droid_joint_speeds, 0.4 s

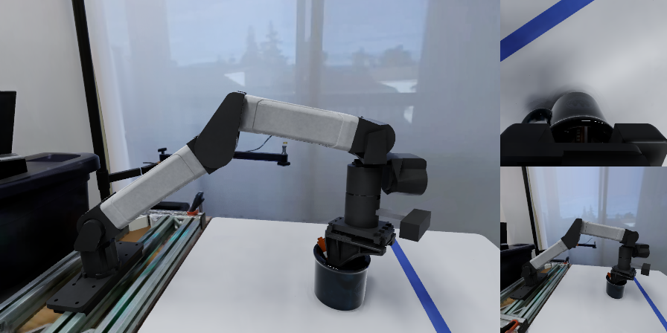R joints 8 147 135 -80 8 40, 449 69 71, 0 -14 -99, -52 -84 12, 25. Camera 375 -425 403, -17 95 -28, 99 17 -2

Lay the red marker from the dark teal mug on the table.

[0.00, 0.00, -0.01, 0.00, 0.01, 0.00, 0.89]
